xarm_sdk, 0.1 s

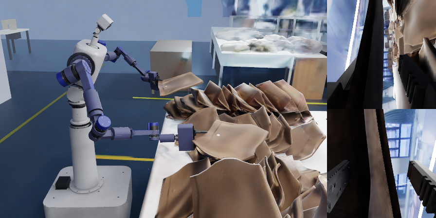R 776 -496 198, 99 -9 8, -8 -4 100, 51. L 551 360 276, 56 -82 9, 16 0 -99, 30. Base. Camera 519 -2032 923, 2 94 -34, 100 -2 0
right.set_servo_cartesian([775.7, -495.6, 198.0, 85.7, -2.9, 84.8])
right.set_gripper_position(533)
left.set_servo_cartesian([551.0, 360.2, 275.8, -84.6, 7.8, -144.8])
left.set_gripper_position(306)
base.move(0.0, 0.0, 0.0)

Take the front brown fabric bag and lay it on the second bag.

right.set_servo_cartesian([769.4, -494.5, 197.6, 85.6, -3.3, 84.6])
right.set_gripper_position(542)
left.set_servo_cartesian([551.2, 360.2, 275.9, -84.6, 7.8, -144.8])
left.set_gripper_position(0)
base.move(-0.1, 0.0, 0.0)
